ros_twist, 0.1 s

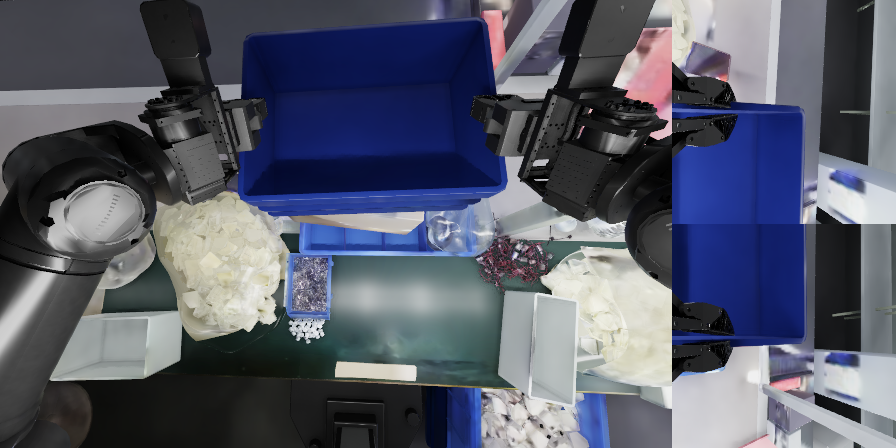R 726 -206 487, 72 3 -69, 3 -100 0, 4. L 735 177 481, 71 3 -71, 4 -100 0, 4. Camera 445 -1 920, 18 7 -98, 1 -100 -7

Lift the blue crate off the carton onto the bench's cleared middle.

right_twist: {linear: {x: -0.130, y: -0.042, z: 0.004}, angular: {x: 0.00, y: 0.00, z: 0.00}}
right_gripper: {position: 0.000}
left_twist: {linear: {x: -0.121, y: -0.050, z: 0.005}, angular: {x: 0.00, y: 0.00, z: 0.00}}
left_gripper: {position: 0.000}
